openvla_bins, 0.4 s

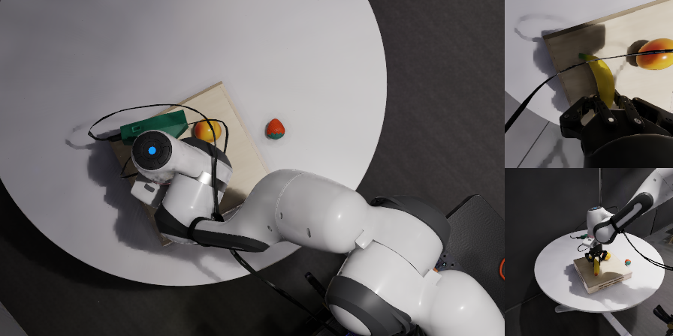R -167 14 1395, 1 12 99, 97 -25 2, 33. Camera 1480, 0 -11 -99

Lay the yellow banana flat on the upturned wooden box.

128 129 137 128 128 128 1
